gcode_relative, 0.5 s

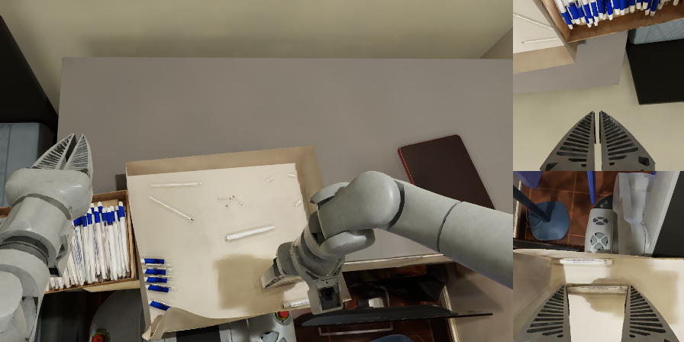R 456 -193 19, -9 -1 -100, -6 100 0, 101. L 689 172 221, 83 -12 -54, 14 99 0, 8. Camera 372 27 881, 34 -19 -92, -14 -98 15

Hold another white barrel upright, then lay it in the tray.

T1 G91 G1 X2.1 Y-0.5 Z-0.8 A0.0 B0.0 C0.0 S98.9
T2 G91 G1 X0.0 Y0.0 Z0.0 A0.0 B0.0 C0.0 S7.1
